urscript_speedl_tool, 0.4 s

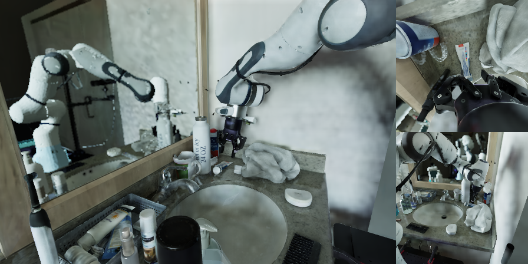R 122 319 805, -19 98 -6, 74 10 -66, 57. Camera 397, -1 26 97, 100 3 0

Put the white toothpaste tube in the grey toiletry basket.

speedl(in_tool([0.003, -0.020, 0.020, -0.05, -0.05, -0.09]), a=5)
rq_move(87)
